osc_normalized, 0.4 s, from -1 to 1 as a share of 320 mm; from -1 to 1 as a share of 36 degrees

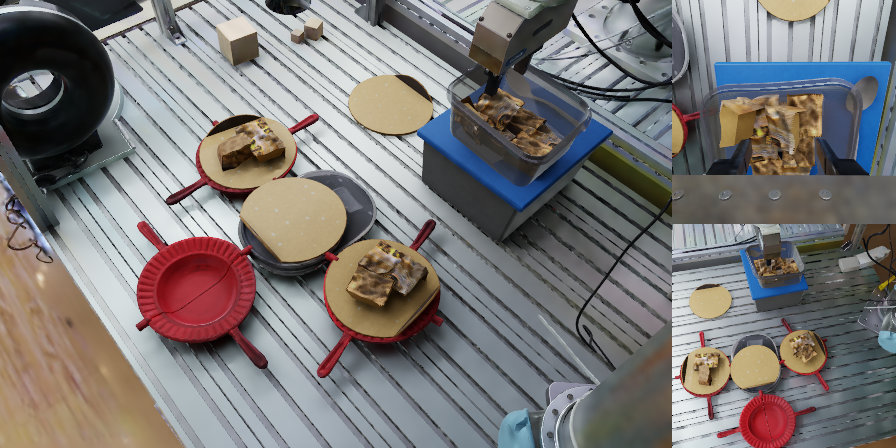R 459 -196 214, 0 0 -100, 3 -100 0, 57. Camera 141 399 729, 44 -39 -81, -65 -76 2

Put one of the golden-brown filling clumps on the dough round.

[0.001, 0.000, -0.035, 0.001, 0.000, -0.006, -0.08]
